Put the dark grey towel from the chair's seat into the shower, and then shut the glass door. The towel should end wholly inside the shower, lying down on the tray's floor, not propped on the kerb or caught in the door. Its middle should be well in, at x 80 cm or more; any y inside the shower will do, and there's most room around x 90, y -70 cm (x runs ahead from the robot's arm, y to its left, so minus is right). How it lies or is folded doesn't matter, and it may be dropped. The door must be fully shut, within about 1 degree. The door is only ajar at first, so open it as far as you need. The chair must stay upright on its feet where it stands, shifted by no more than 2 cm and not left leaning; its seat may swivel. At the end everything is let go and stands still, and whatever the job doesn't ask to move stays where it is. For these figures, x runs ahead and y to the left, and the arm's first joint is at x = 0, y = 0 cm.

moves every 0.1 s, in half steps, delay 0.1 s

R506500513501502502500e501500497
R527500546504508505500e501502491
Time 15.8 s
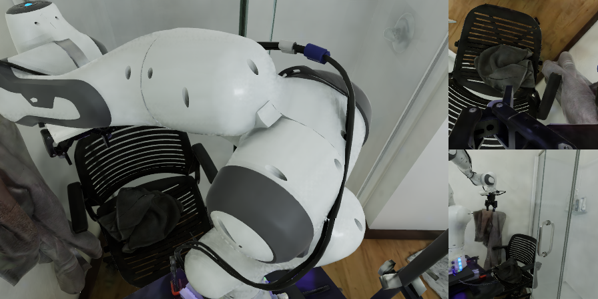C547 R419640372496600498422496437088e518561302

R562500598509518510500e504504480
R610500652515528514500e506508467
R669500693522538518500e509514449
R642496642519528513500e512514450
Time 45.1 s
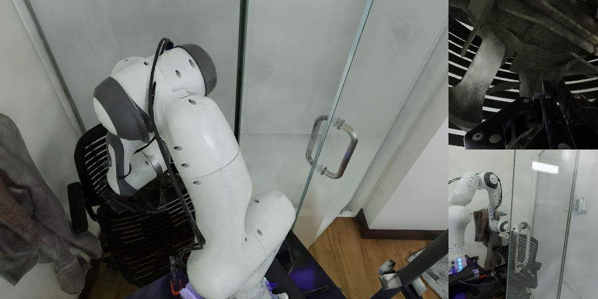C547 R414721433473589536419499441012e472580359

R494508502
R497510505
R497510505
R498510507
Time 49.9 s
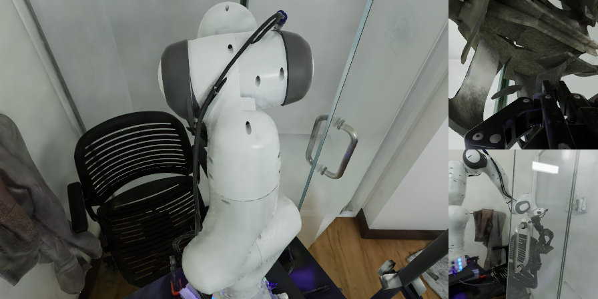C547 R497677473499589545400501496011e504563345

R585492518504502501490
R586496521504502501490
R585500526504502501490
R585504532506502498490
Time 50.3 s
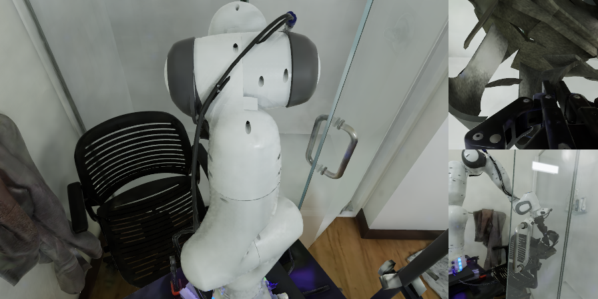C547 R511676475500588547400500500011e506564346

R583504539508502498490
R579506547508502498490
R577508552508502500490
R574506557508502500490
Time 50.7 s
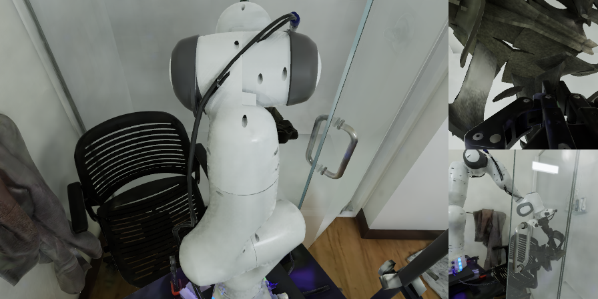C547 R525677478501586550400500503011e507565350

R573506565510500499490
R572504570510500499490
R568504577512500498490
R565504582512500498490
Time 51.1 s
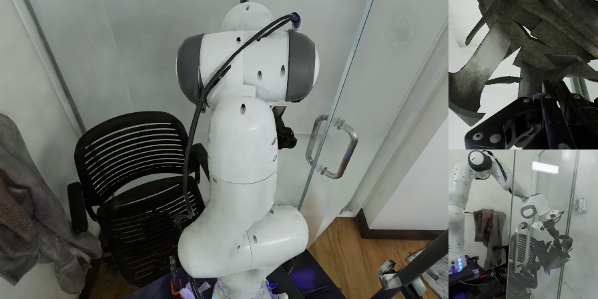C547 R537678485503584554400500506011e509568356

R557504591514498498490
R553500603518500499490
R546494616521500500490
R542492623523500499490
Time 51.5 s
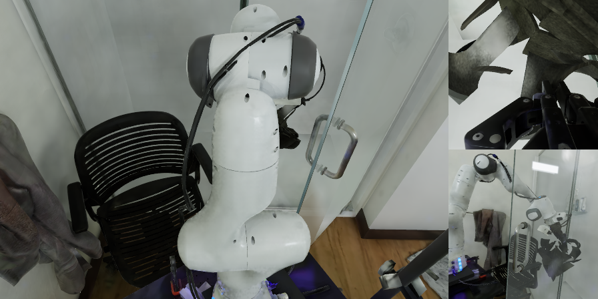C547 R547680493504582557400501505012e512573364

R534490630523500499490
R527492634523500499490
R517492635525498499490
R511494637525498499490
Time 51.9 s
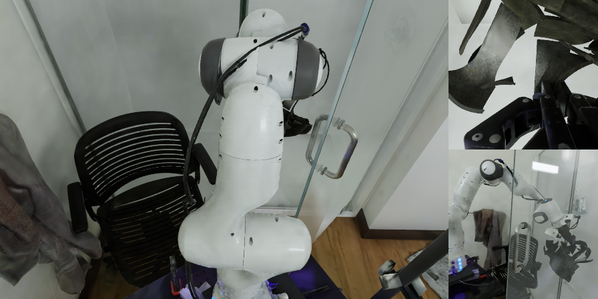C547 R552681506504577564400501505013e516579373

R508494636525498499490
R508492636525498501490
R508490634525498501490
R508488636525498499490
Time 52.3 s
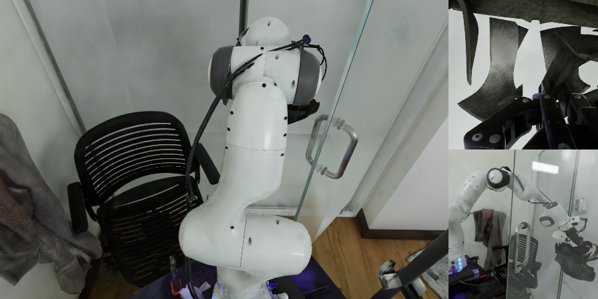C547 R553682520503571570400501504013e520589381

R510486633527496498490
R505488632527494498490
R498486630526492496490
R495484627524490497490
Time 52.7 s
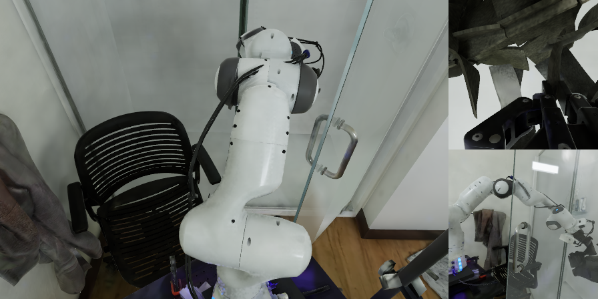C547 R555682536503564577400501504013e523601389

R461460612521476493490
R422438600518462490490
R384414586515450489490
R366396575515444489490
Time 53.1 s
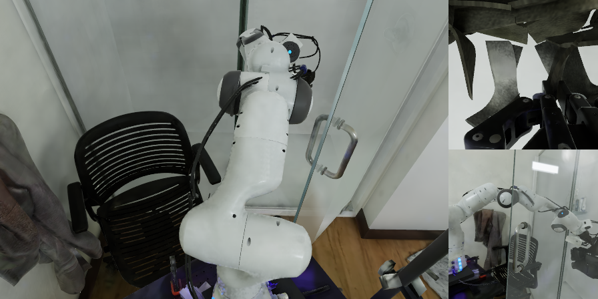C547 R550680549498558581400503495012e523612394

R400414554512456492490
R398416548512454490490
R391420548511450488490
R374414554513444488540
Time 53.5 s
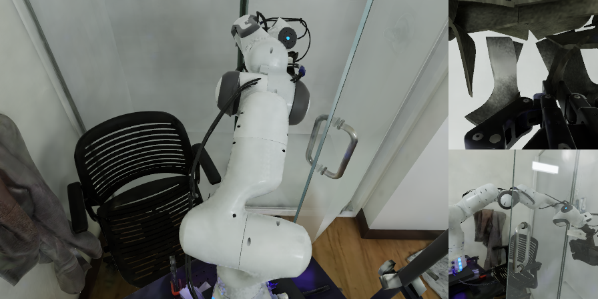C547 R535668556482554582404506474012e522613395

R361404560515442489540
R395428547514456491540
R433460535511472495540
R467490521507486496540
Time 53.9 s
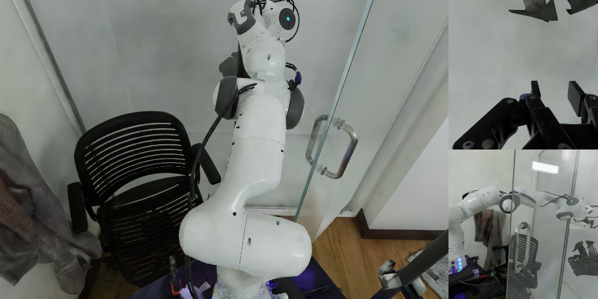C547 R519655562465552578412511453043e521619397

R481504512503490497538
R483502505503492497525
R480496504501492497513
R480490504503494497500
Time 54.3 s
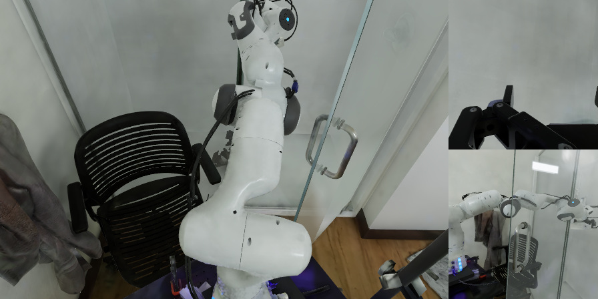C547 R518656564463551578414512451087e520625398

R486488502503496497500
R492492502
hold
hold
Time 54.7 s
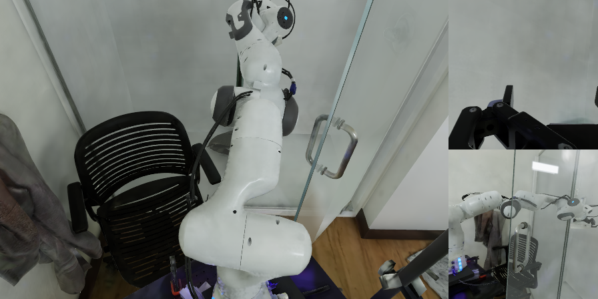C547 R515654564462550578415514449088e519626399

R504502499
R504502499
R504502499
R504502499
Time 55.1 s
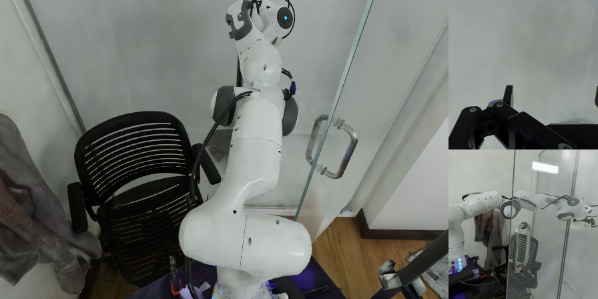C547 R515655564462550578415514449088e519626399

R504502499
R504502499
R504500499
hold
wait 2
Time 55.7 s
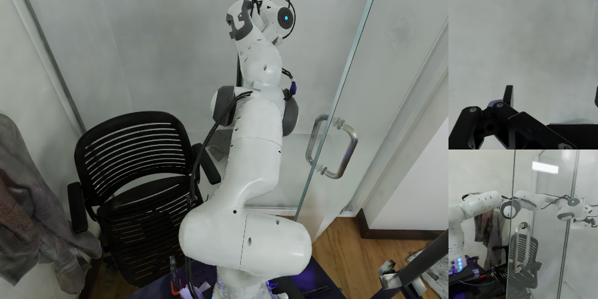C547 R516655564462550578415514449088e519626398

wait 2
R514498490496504501500
R528494481494510502500
R546490467493516504500
R559482454491522505500
R566476442488524508500
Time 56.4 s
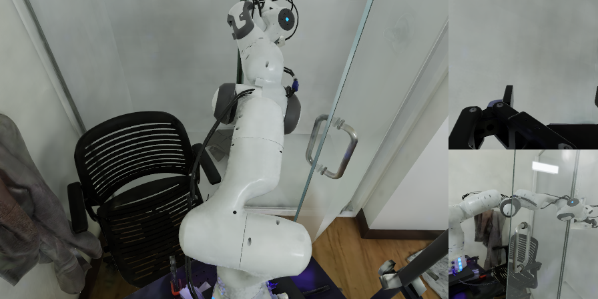C547 R521655563466551579413515454088e520622397

R569474433486526509500
R572476428485530511500
R575480424483532512500
R575482424483532512500
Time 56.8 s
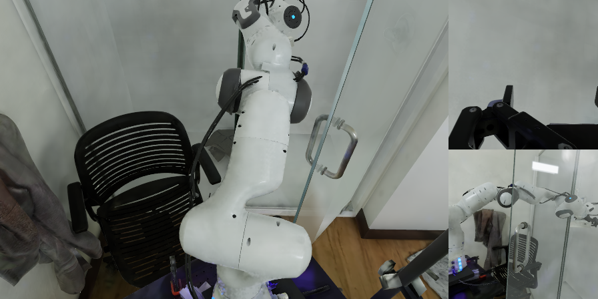C547 R532652557475553581408512464088e523609393

R574482423485532513500
R569480418485532513500
R561478414485532513500
R550476405485530511500
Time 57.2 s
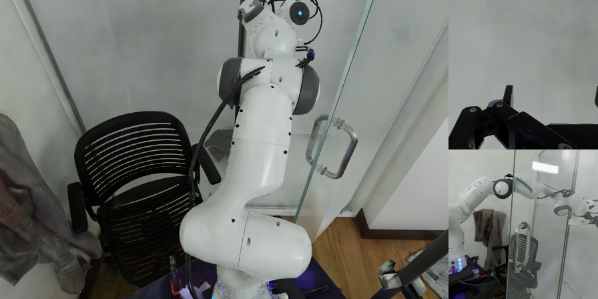C547 R543650549485558580403508477088e523598387

R540472400484530509500
R523470392485526507500
R511470388485524507500
R500470385485520507500
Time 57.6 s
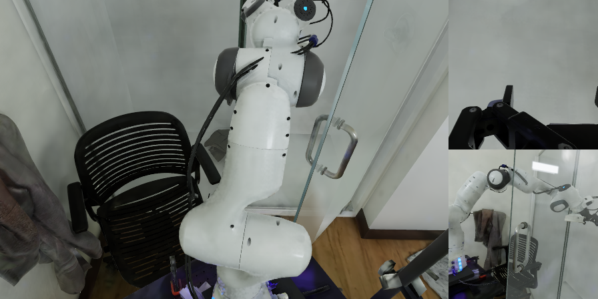C547 R551646538493562578401504488088e521588380

R493472383483520505500
R486472381485516505500
R479472383485516505500
R472474383487512504500
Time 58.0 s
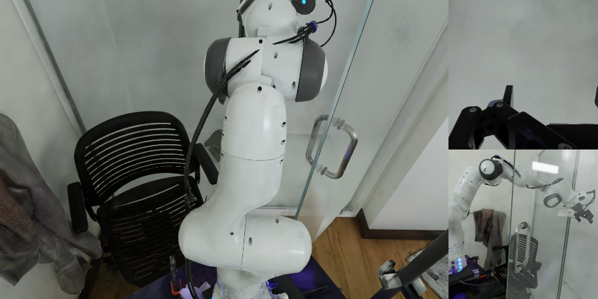C547 R551642524498567574400503495088e518577370

R468474384487512506500
R465474385487510506500
R461474387487508506500
R457476388487506506500
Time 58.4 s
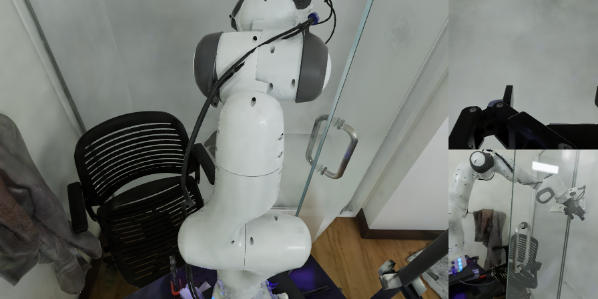C547 R547639511501571570400503499088e514569358

R455476388487506506500
R451478389487504506500
R449476390488504508500
R449476390488502508500
